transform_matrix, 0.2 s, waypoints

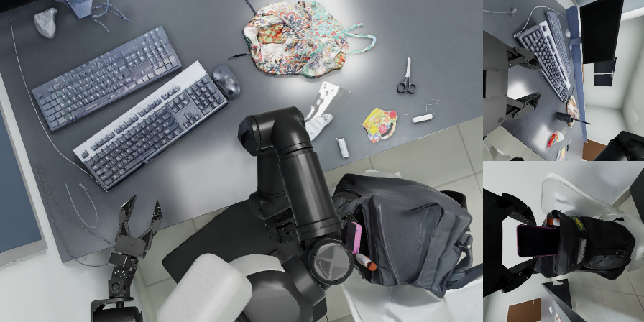R -99 -345 90, -64 -63 -45, 70 -71 -1, 83. L 356 64 94, 59 -75 -28, -79 -62 0, 58. Camera 242 -190 1432, 3 -2 -100, -62 -79 0
right matrix: 0.311 0.705 -0.638 -0.099 0.322 -0.709 -0.627 -0.345 -0.894 -0.010 -0.447 0.090; gripper: 0.083
left matrix: 0.175 -0.787 0.592 0.356 -0.223 -0.617 -0.755 0.064 0.959 0.000 -0.283 0.094; gripper: 0.058

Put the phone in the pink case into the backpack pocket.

right matrix: 0.324 0.722 -0.612 -0.099 0.338 -0.692 -0.638 -0.345 -0.884 0.000 -0.468 0.071; gripper: 0.064
left matrix: 0.170 -0.786 0.594 0.356 -0.221 -0.618 -0.755 0.064 0.960 -0.003 -0.279 0.095; gripper: 0.059
